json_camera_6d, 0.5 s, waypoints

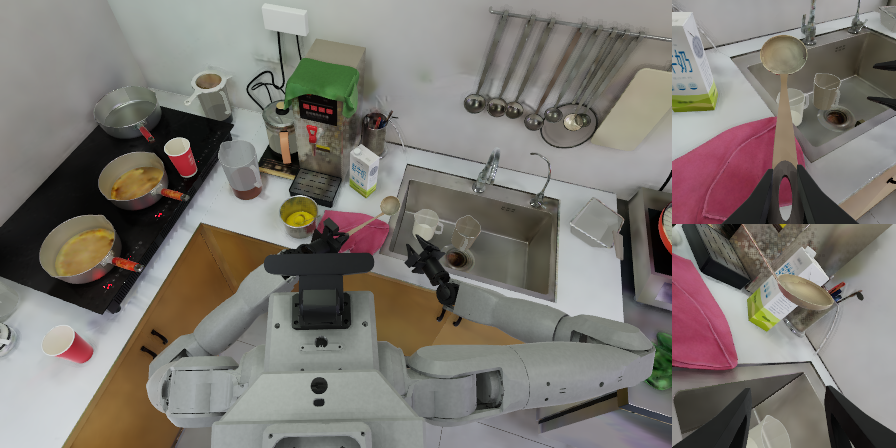R 252 59 1323, -42 -71 57, 59 -69 -42, 44. L 26 40 1271, 71 -33 62, 66 62 -42, 14. Camera 1492, -1 -55 -83
{"right": {"position": [0.252, 0.059, 1.323], "rotation": [-0.688, -0.157, -0.709, 0.592, -0.687, -0.422], "gripper": 0.044}, "left": {"position": [0.026, 0.040, 1.271], "rotation": [0.242, -0.713, -0.658, 0.663, 0.617, -0.424], "gripper": 0.014}}

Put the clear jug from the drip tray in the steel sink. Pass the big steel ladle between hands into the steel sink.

{"right": {"position": [0.145, 0.064, 1.283], "rotation": [-0.731, 0.409, -0.546, 0.163, -0.673, -0.721], "gripper": 0.045}, "left": {"position": [0.026, 0.040, 1.271], "rotation": [0.242, -0.713, -0.658, 0.663, 0.617, -0.423], "gripper": 0.000}}
